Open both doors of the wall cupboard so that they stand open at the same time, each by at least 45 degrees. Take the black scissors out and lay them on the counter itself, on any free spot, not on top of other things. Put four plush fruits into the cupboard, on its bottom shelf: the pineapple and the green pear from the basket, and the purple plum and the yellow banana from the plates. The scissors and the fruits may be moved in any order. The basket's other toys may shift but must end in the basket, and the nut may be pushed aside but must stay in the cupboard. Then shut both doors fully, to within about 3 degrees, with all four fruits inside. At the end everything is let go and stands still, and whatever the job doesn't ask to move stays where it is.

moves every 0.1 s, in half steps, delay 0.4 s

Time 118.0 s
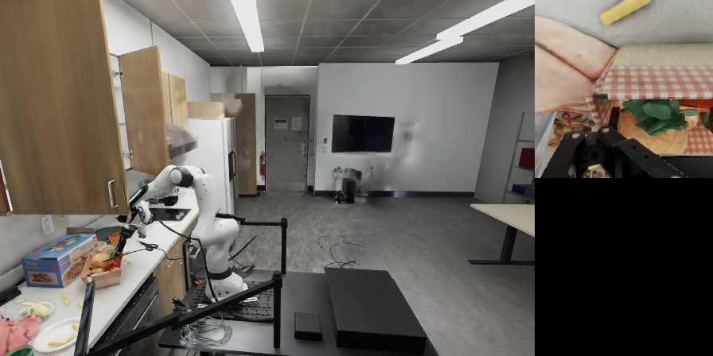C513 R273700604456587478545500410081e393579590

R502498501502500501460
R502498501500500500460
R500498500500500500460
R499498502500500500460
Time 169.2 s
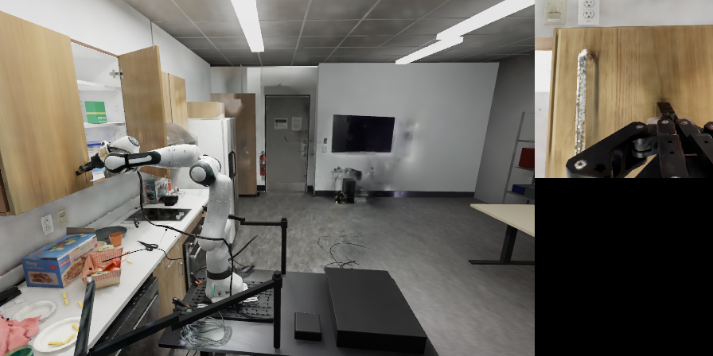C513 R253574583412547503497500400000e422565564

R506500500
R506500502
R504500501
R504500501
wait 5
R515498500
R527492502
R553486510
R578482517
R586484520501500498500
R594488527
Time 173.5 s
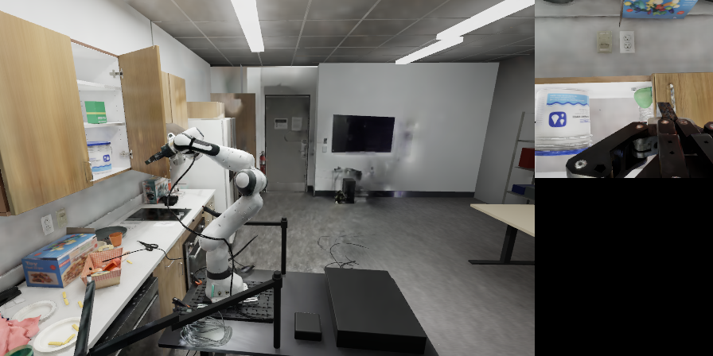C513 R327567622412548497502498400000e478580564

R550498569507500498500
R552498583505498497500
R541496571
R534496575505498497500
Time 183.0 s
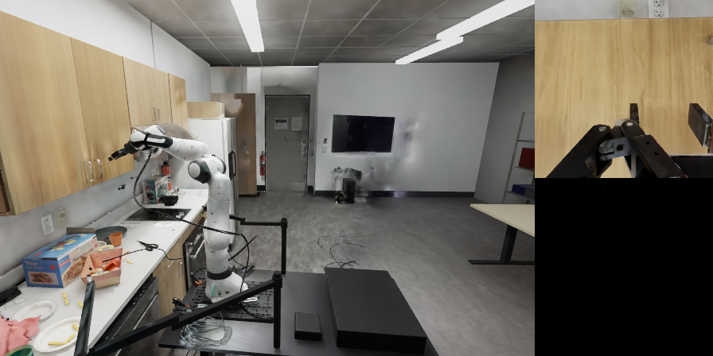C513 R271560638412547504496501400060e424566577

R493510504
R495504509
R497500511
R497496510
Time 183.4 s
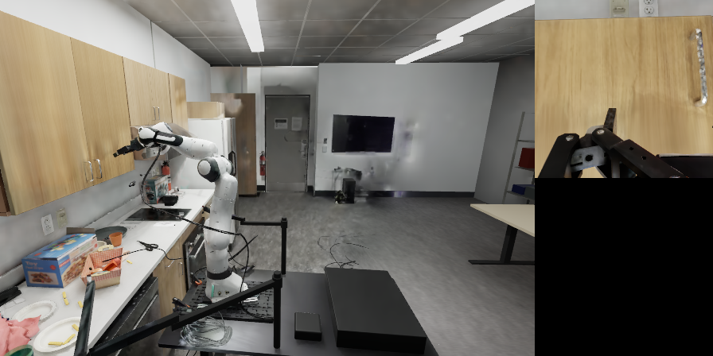C513 R276559636411546501499499400088e431567580

R496496507
R497496503
R498496501
R498496501
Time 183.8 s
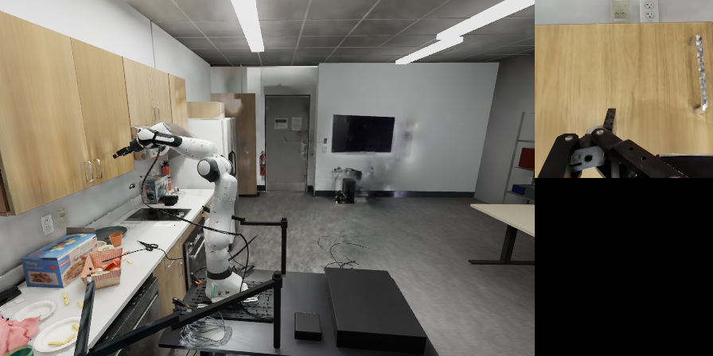C513 R275560636412548502498501400088e431566579

hold
hold
hold
hold
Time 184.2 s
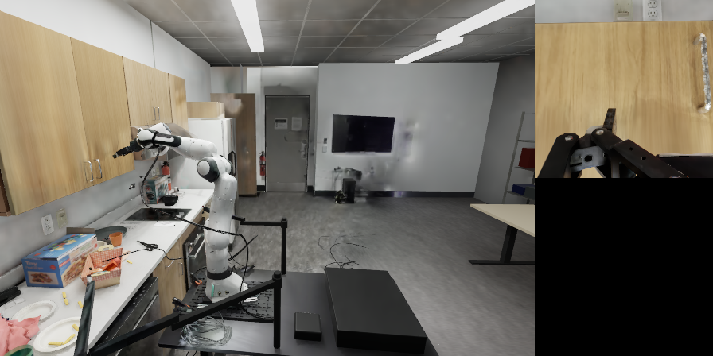C513 R275560637412547503497501400088e431566579

hold
hold
hold
hold
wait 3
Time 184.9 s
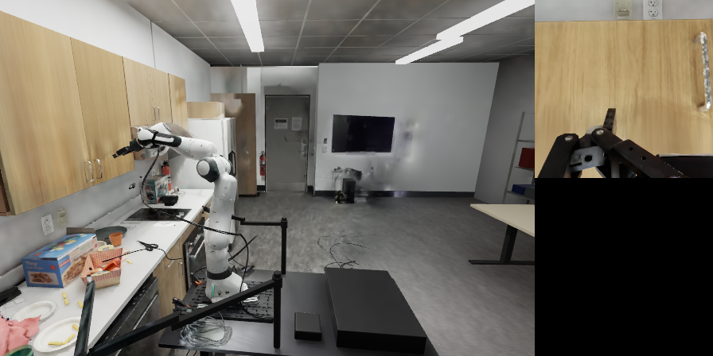C513 R275560637412547503497501400088e430566579

hold
hold
hold
hold
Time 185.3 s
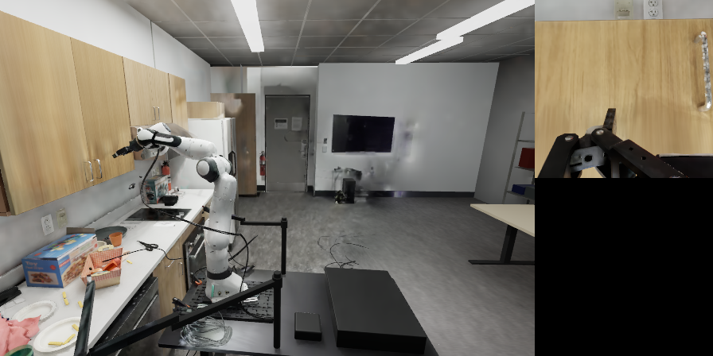C513 R275560637412547503497502400088e430566579

hold
hold
hold
hold
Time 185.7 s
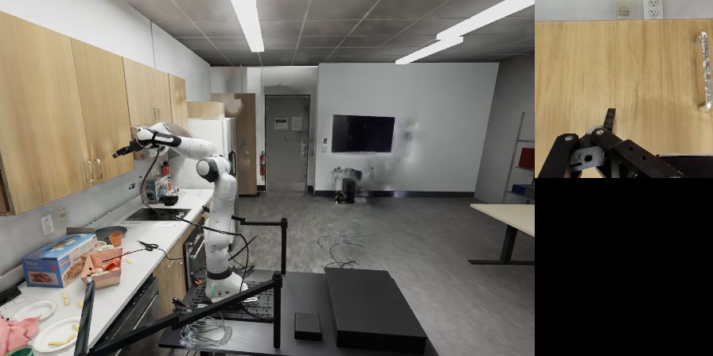C513 R275560637412547503497501400088e430566579

hold
hold
hold
hold
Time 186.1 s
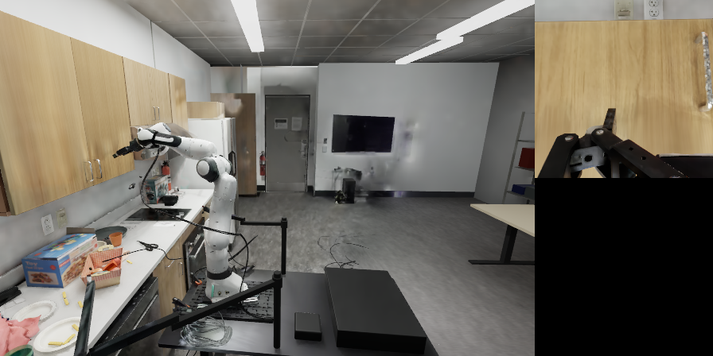C513 R275560637412547503497501400088e430566579

done
